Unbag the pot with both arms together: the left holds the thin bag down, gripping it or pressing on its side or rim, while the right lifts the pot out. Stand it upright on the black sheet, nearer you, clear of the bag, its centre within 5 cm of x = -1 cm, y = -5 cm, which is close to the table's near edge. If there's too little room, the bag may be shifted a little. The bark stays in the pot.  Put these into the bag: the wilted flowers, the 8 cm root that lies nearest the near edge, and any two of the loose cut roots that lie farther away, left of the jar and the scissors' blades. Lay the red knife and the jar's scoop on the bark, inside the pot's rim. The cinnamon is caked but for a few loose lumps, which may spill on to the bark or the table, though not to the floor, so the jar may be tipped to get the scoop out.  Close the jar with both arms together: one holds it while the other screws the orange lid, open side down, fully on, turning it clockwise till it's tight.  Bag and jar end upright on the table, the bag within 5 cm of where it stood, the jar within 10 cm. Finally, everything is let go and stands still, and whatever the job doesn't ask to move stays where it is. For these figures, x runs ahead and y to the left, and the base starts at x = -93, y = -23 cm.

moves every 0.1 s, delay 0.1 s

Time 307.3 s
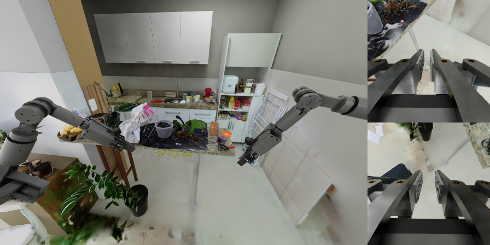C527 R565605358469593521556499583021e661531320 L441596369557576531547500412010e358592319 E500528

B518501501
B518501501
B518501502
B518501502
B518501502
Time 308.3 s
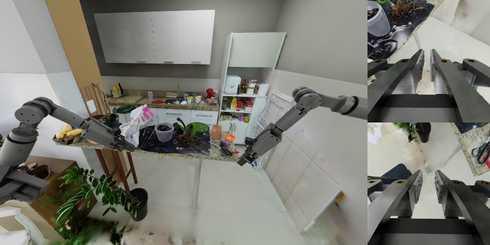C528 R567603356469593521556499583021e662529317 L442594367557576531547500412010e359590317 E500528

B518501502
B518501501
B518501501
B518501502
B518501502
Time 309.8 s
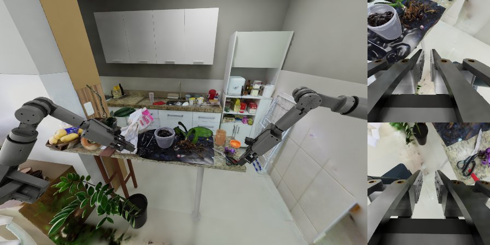C529 R563607354469593521554499584021e659533318 L438598363557576532549500413010e357593311 E500528

B518501501
B518501502
B518501502
B518501502
B518501502
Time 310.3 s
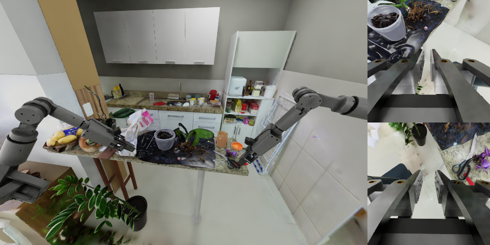C527 R570603359469593521555499583021e665529321 L445594370557576531547500412010e363589319 E500528

B518501502
B519501502
B519501502
B519501501
B518501501
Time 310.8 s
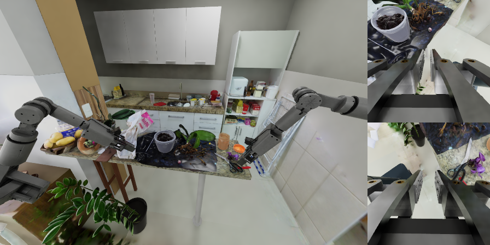C528 R565604357469593521556499583021e660530318 L440595368557576531547500412010e357591318 E500528

B518501502
B518501502
B518501502
B518501502
B518501502
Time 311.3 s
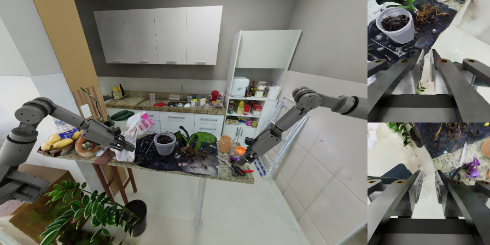C528 R565606353470593522557499582021e660532313 L441597366558576530545500411010e357593317 E500528

B518501502
B518501502
B518501502
B518501502
B519501501
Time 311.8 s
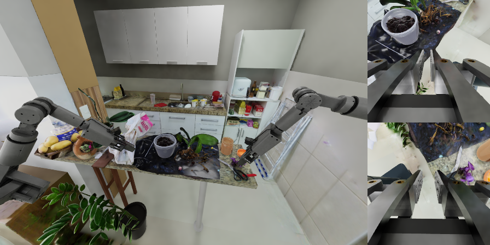C528 R568608356469593521556499583021e663533317 L443599368558576531546500411010e360594318 E500528

B519501501
B519501502
B518501502
B518501502
B518501502
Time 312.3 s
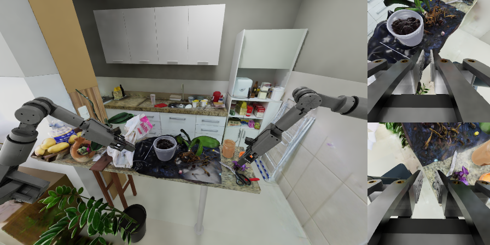C528 R562603357469593522557499582021e657528317 L437594369558576530546500411010e354589320 E500528

B518501502
B518501502
B518501502
B518501502
B518501502
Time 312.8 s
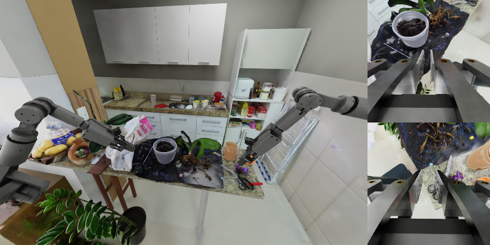C528 R567609357469593521556499583021e662535318 L442600369558576530546500411010e359596319 E500528

B518501502
B518501502
B519501502
B519500501
B519500501
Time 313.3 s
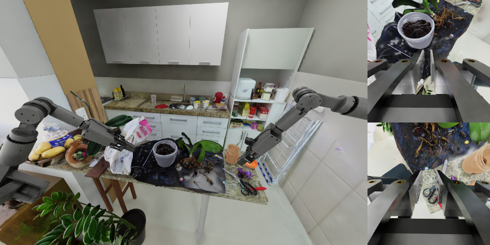C528 R565605357469593522556499583021e660531317 L440596368558576530546500411010e357592319 E500528

B518501502
B518501502
B518501502
B518501502
B518501502
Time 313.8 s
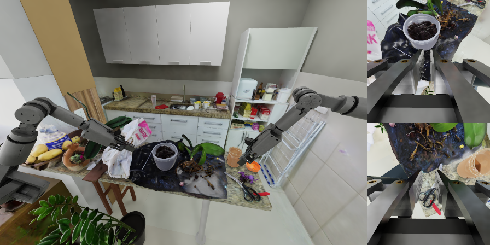C528 R566605357469593521555499583021e661531319 L441596367557576531547500412010e358592316 E500528

B518501502
B518501502
B519501502
B519501502
B519501501
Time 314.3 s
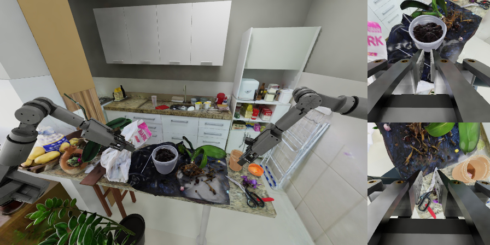C528 R566607357469593522556499583021e661533318 L441598369558576530546500411010e358594319 E500528

B518501501
B513501501
B508501501
hold
hold
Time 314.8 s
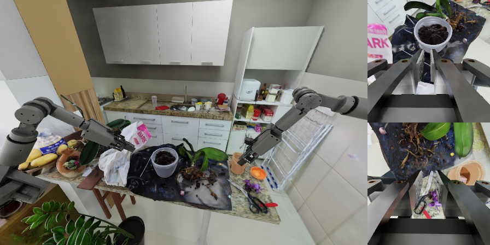C528 R570607357469593521556499583021e665532319 L446598368557576531547500411010e363593318 E500528

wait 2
R494499504500502502500e498501502
R478500514498506506500e489506512
R456501525496510509500e475511525
R437503534494513512500e460514535
R422504537493515513500e448513539
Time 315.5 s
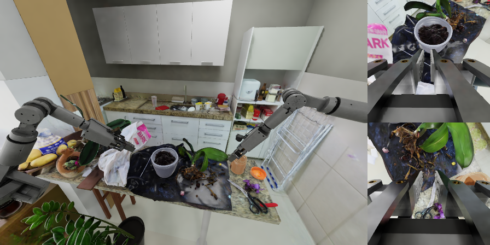C528 R554607367461589521567512573021e654536327 L446598368557576531547500412010e363593318 E500528

R415508537493517512500e437511539
R411509533494516510500e429507535
R414511527495515508500e426502529
R420510522497513506500e428497521
R432509516498510504500e435495513
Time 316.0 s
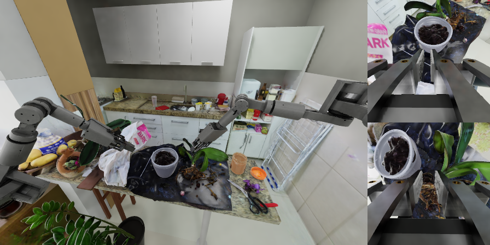C528 R515612383453584525581531549021e626539342 L446598368557576531547500412010e363593318 E500528

R449506510500507502500e450495507
R470504505500504501500e470497503
R487501501e488498501
R497500500
hold
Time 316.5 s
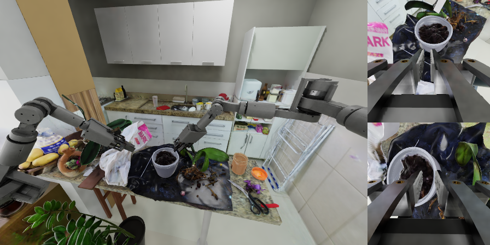C528 R496615387452583529584534541021e606539345 L446598368557576531547500412010e363593318 E500528

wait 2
R497510504e496506501
R493529512e489520501
R492534512e487524501
R496520505e493513500
R498504500
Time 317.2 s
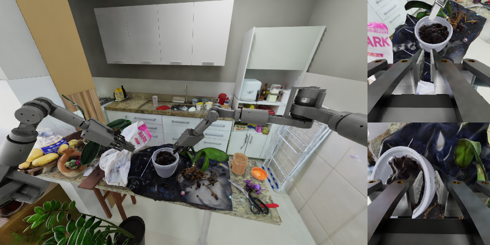C528 R495626391453583529585534540021e603544345 L446598368557576531547500412010e363593318 E500528

hold
hold
hold
R502497499
R503495498
R502496499500500500479
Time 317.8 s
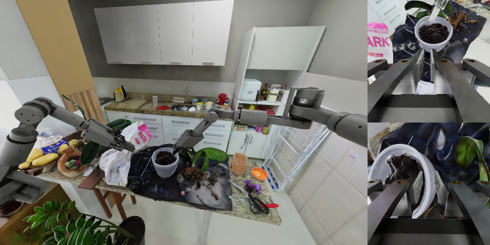C528 R494625391453583529585534541021e602545345 L446598368557576531547500412010e363593318 E500528

R501498500500500500479
R500500500500500500489
R500500500500500500492
R500500500500500500492
R500499500500500500492
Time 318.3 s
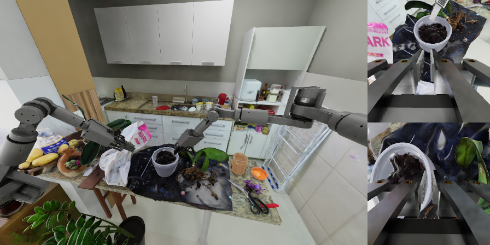C528 R495624391453583529585534541008e603544345 L446598368557576531547500412010e363595316 E500528

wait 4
L502506501500499500500e502503498
L509520504500497499500e505516490
L516539505500496497500e508530479
L521553502500495496500e511542466
L522559497501494496500e513545458
L523557492502495496500e514544452
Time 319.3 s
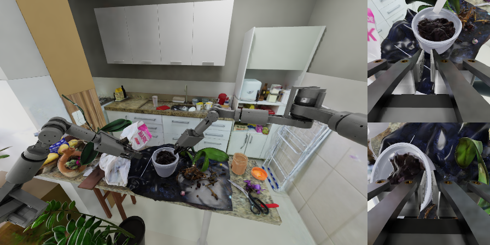C528 R495624391453583529585534541008e603544345 L452615371558573537553500415010e366606308 E500528

L520550487502496496500e513537453
L516537487501496497500e511527460
L510522490500498498500e508516475
L504509495e503506489
L500502499
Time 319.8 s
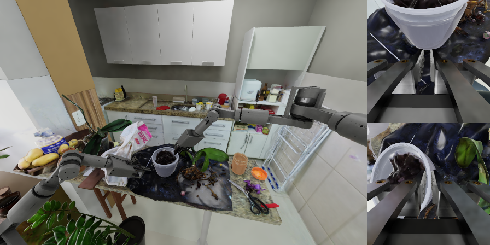C528 R495624391453583529585534541008e603544345 L460634367559568542558500419010e372622289 E500528

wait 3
L502500501
L503500502
L503499502
L504499502
L504499502
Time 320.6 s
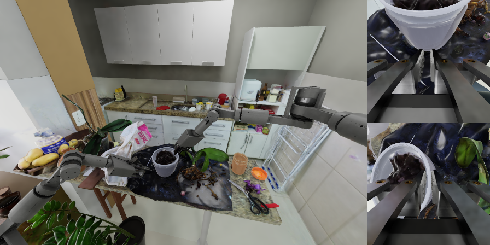C528 R495624391453583529585534541008e603544345 L461634367560568543558500419010e373622289 E500528

L503499502
L503500503
L504500503
L504500502
L504499502
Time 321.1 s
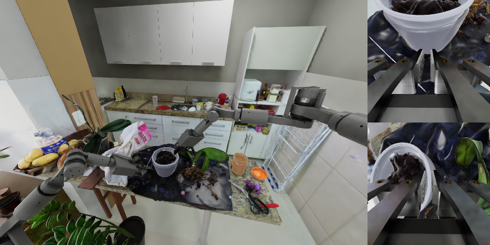C528 R495624391453583529585534541008e603544345 L463634369560568542558500419010e374622291 E500528

L504499503
L504499503e508502501
L504499502e508502501
L504499502
L503499503
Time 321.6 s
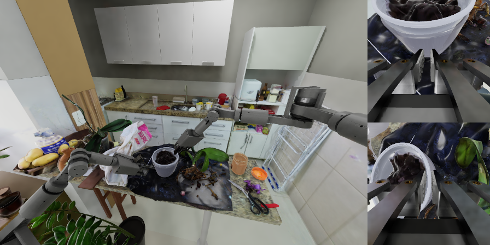C528 R495624391453583529585534541008e603544345 L465634370560568542558500419010e377622292 E500528

L503499503
L504500502501500501500
L504500502
L504499502
L504499503
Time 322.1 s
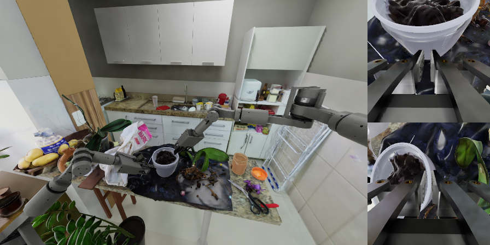C528 R495624391453583529585534541008e603544345 L466634371559569543558501419010e379622293 E500528

L504499503
L504499502
L500500500
L500500500
hold
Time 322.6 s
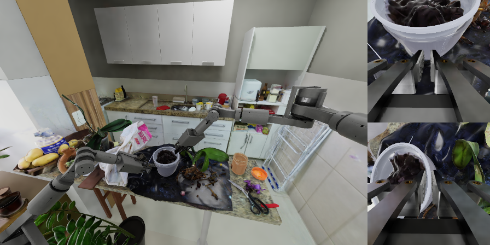C528 R496624392453583529585533541008e604544345 L467634372559568543559501419010e380622295 E500528

hold
R500495502499500501492 L500499503
R500491505499500503492 L501500505
R501490506 L501500506
R501489506 L502499506
R500487505 L502499506
R499486504 L502499505
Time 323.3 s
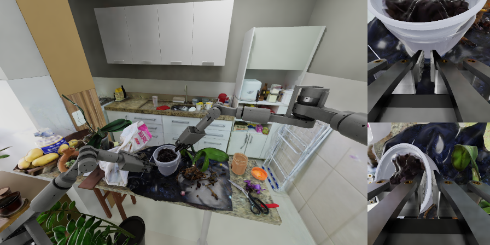C528 R496621393451583528584535541008e605543345 L468634375559569543558501419010e380621296 E500528

R499485502 L502499503
R500484501 L503499502
R500485501 L503500502
R499485501 L502500501
R499484501 L501500501
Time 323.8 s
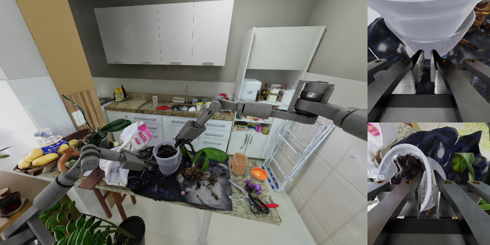C528 R496614393451583528584536541008e604540345 L469634376559568543558501419010e381621297 E500528

R499484501 L502499501
R499485500 L502499501
R500486501
R500486501 L501500501
R500487500
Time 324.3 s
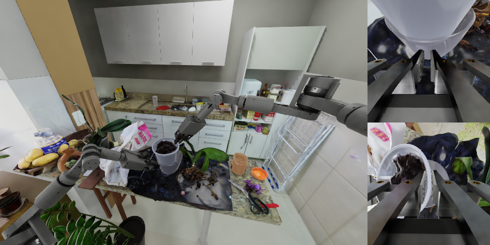C528 R496607393451583528584536541008e604536345 L470634376559568543558501419010e382621297 E500528

R499488501
R499489501 L501500500e506502499
R499491500 Le506502499
R500492501
R500492501
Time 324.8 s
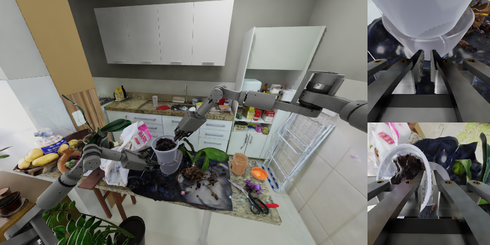C528 R495602393451583528584536542008e604533344 L471634376559568543558501419010e383622297 E500528

R500492501 L500500501
R500493500
R499493500
R499494501
R499494501 L501499500
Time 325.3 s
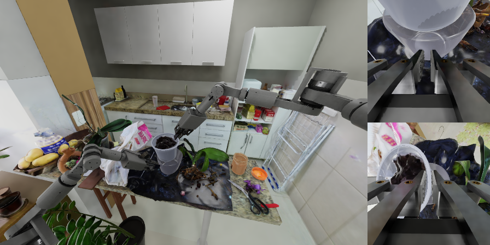C528 R495599393451583528584536542008e604532344 L471634377559568543558501419010e383622297 E500528

R500494501
R500494500
R500496500
R500496501
R500494501
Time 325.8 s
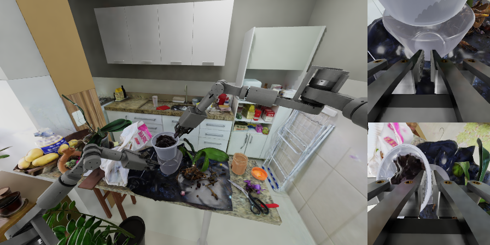C528 R495597393451583528584535542008e604531344 L471634377559568543558501419010e383622297 E500528

R499494500
R499494500
R499494500
R500495501
R500497501
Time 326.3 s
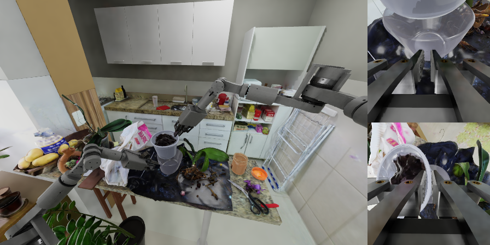C528 R495595393451583528584536542008e604530344 L471634377559568543558501419010e383621298 E500528

hold
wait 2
L490482494
L479465487
L476455491
L477454494
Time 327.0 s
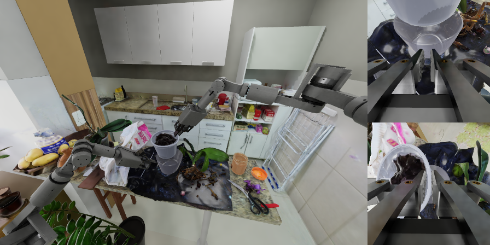C528 R495594393451583528584536541008e604529344 L466625373559569542558500419010e380619300 E500528

L476453496
L475454497
L468459497501501500540
L462465497500502501540
L471478499500501501540
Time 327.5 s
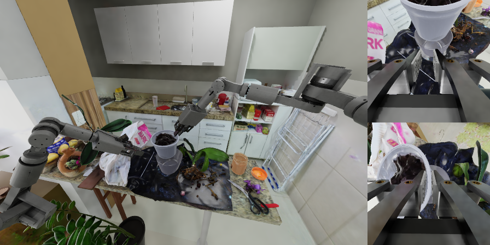C528 R495594393451583528584536541008e604529344 L449602369559569541556500417039e371607311 E500528

L483487501501500500540
L487492499500501500530
L487493499500501500519
L487493499500500500506
L487494499
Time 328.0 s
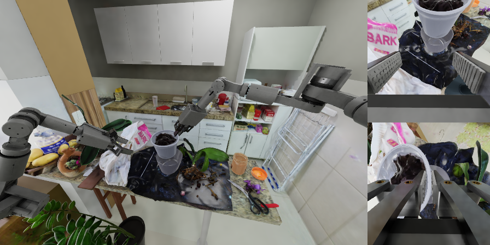C528 R495594393451583528584536541008e604529344 L443597369560569541555501417079e365602312 E500528

L486493499500501500500
L491495500
L491495500
L489494499
L487493499500501501500
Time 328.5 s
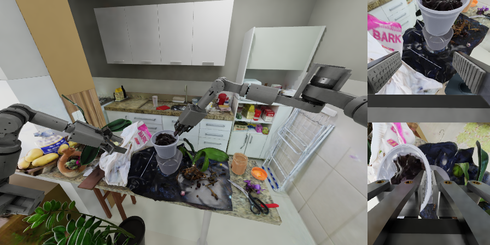C528 R495594393451583528584536541008e604529344 L436594368560569540554501416079e360600311 E500528

L487493499
L487493499
L488494499499501500500
L488494499
L491495500
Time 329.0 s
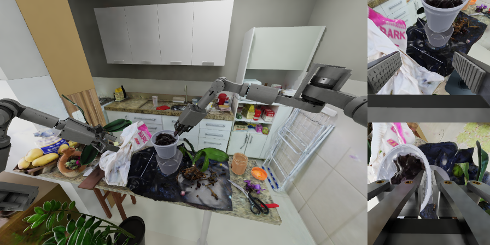C528 R495594393451583528584536541008e604529344 L430592367560570538553500415079e357597310 E500528

L492495499
L492495499
L492495499
L493496499500501500500
L493497500
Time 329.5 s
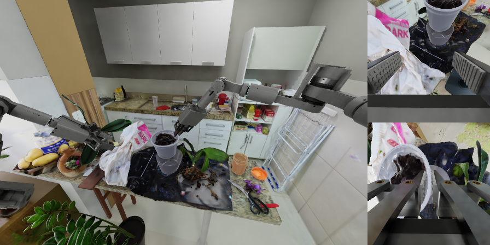C528 R495594393451583528584536541008e604529344 L426589367561570538553500415079e354595310 E500528

L494497500e491494497
L494497500e491493497
L494498499
L495497499
L496497500
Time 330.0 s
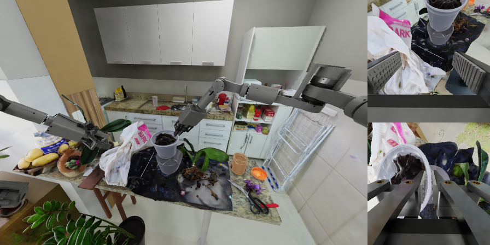C528 R495594393451583528584536541008e604529344 L423588367561570537552500415079e351593309 E500528

L496497500500501501500
L496498500
L496497500
L496497499
L495498499
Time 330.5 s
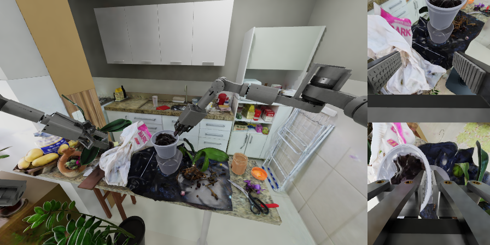C528 R495594393451583528584536541008e604529344 L421587366561571537551500414079e350592309 E500528

L495498500
L496497500
L497498500
L498499500
hold
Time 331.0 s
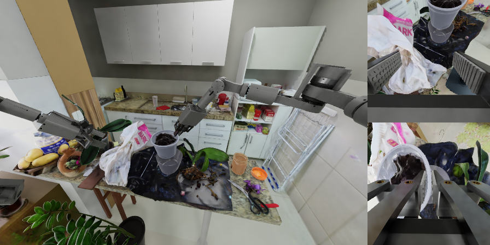C528 R495594393451583528584536541008e604529344 L419586366561571537551501414079e349591308 E500528

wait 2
R497499491500498500492e500498500
R489498466500494500492e503496499
R484498440500489500492e506493499
R486499426500486500492e508492498
R493501429500487500492e508493498
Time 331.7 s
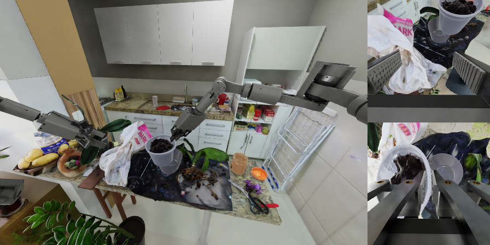C528 R491594376448583522579536550008e605528343 L419586366561571537551501414079e349591308 E500528

R498502452500492500492e506495499
R500501480500497500492e502497499
R500500497
hold
hold
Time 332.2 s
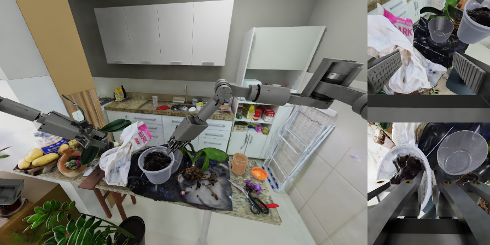C528 R489594359446582517573536558008e607527343 L419586366561571537551501414079e349591308 E500528

hold
R500528504e499514503
R500581504e497544507
R502593496e497551506
R503550491e498527503
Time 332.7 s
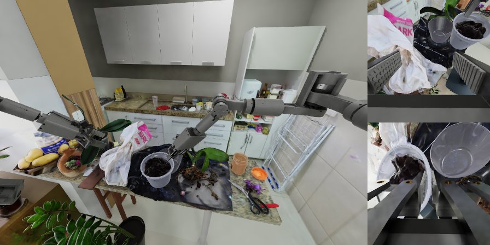C528 R491619361447583518574535557008e607535344 L419586366561571537551501414079e349591308 E500528

R500510496
hold
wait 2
R500502500
R500503500
R500503500
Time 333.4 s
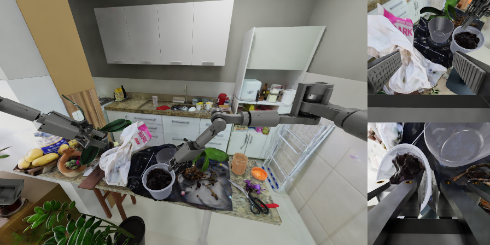C528 R490622359446582517573536558008e607541345 L419586366561571537551501414079e349591308 E500528

R500503500
R499504499
R500504500
R500504500
R500504500
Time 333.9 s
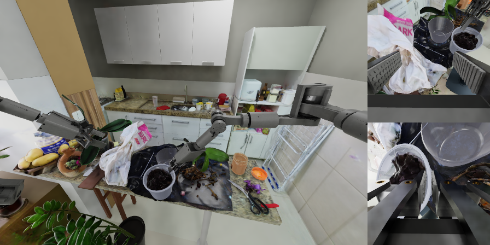C528 R490623359446582517573537557008e607542345 L419586366561571537551501414079e349591308 E500528

R500504500
R500504500
R501504500
R501504499
R500500500
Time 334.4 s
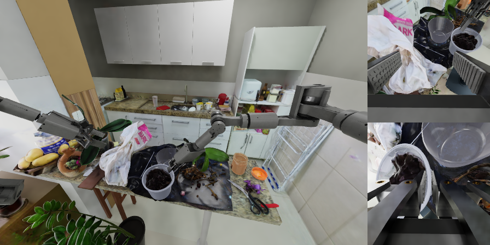C528 R489624360445581517573538556008e607543345 L419586366561571537551501414079e349591308 E500528

R500500500
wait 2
R501501500500500500514
R500500500500500500514
R500500500500500500513
R500500500500500500506
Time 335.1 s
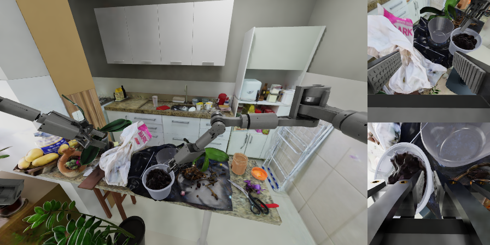C528 R489624360445582517573537557019e607542345 L419586366561571537551501414079e349591308 E500528

hold
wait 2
R510480497
R519461494
R513449498
R504446500
